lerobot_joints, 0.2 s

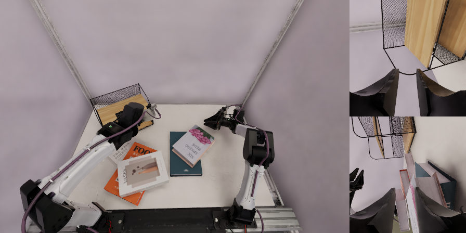R joints -11 130 84 11 -72 56, 500 -230 112, 44 88 -18, -6 -17 -98, 27. L joints -32 84 81 -30 -42 54, 392 221 298, 86 24 -45, -36 -33 -87, 28. Camera -68 1 836, 64 -4 -77, -2 -100 3
{"right_j1.pos": -11.4, "right_j2.pos": 129.6, "right_j3.pos": 84.1, "right_j4.pos": 10.9, "right_j5.pos": -72.2, "right_j6.pos": 56.1, "right_grip.pos": 31, "left_j1.pos": -32.4, "left_j2.pos": 84.0, "left_j3.pos": 80.8, "left_j4.pos": -30.4, "left_j5.pos": -41.6, "left_j6.pos": 53.6, "left_grip.pos": 31}

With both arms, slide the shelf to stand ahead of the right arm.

{"right_j1.pos": -6.7, "right_j2.pos": 119.6, "right_j3.pos": 76.3, "right_j4.pos": 15.2, "right_j5.pos": -60.0, "right_j6.pos": 49.9, "right_grip.pos": 31, "left_j1.pos": -31.8, "left_j2.pos": 78.6, "left_j3.pos": 71.4, "left_j4.pos": -18.7, "left_j5.pos": -43.8, "left_j6.pos": 45.7, "left_grip.pos": 31}
